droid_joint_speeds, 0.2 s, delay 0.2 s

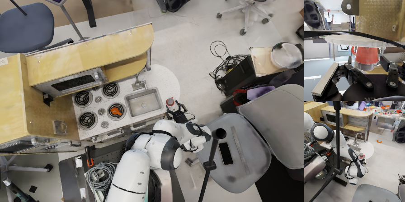R joints -31 91 -31 -85 142 76 -153, 506 -406 38, 98 20 -8, -21 98 0, 72. Camera 254 -196 1070, 28 -8 -96, -27 -96 0

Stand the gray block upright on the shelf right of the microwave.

[0.48, -0.46, -0.34, -0.55, -0.22, 0.50, 0.25, 0.18]
